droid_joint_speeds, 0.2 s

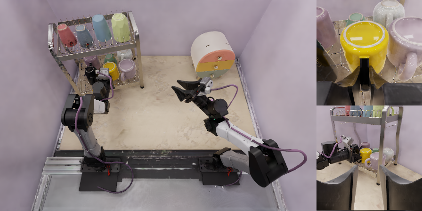R joints 27 64 28 61 -24 11, 291 -76 321, 57 73 37, 79 -61 -1, 36. L joints 0 108 40 66 0 1, 493 302 118, 100 0 -5, 0 -100 -1, 13. Camera -169 15 954, 49 -1 -87, 0 -100 1

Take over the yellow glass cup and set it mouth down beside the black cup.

[0.00, 0.00, 0.00, 0.00, 0.00, 0.00, 0.60, 0.01, 0.00, -0.01, -0.01, 0.04, 0.00, 0.51]
